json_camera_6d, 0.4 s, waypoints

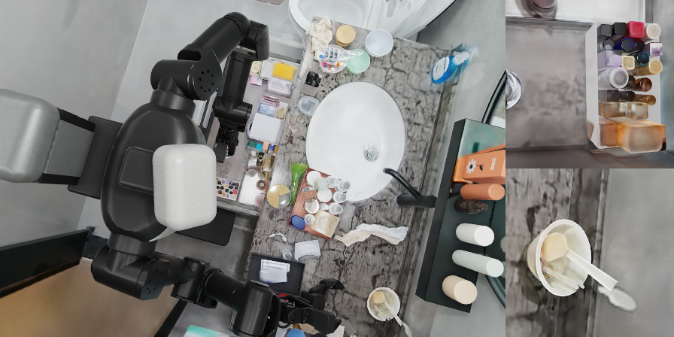R 283 420 1046, 82 16 55, -13 99 -10, 92. L -112 -65 1449, -9 40 91, -96 -26 2, 11. Camera 1630, 0 -7 -100
{"right": {"position": [0.283, 0.420, 1.046], "rotation": [0.558, -0.006, -0.829, -0.132, 0.987, -0.096], "gripper": 0.092}, "left": {"position": [-0.112, -0.065, 1.449], "rotation": [-0.251, 0.876, -0.412, -0.964, -0.265, 0.023], "gripper": 0.011}}

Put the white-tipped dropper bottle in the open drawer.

{"right": {"position": [0.283, 0.420, 1.046], "rotation": [0.558, -0.006, -0.829, -0.132, 0.987, -0.096], "gripper": 0.092}, "left": {"position": [-0.121, -0.065, 1.524], "rotation": [-0.250, 0.880, -0.404, -0.963, -0.268, 0.014], "gripper": 0.000}}
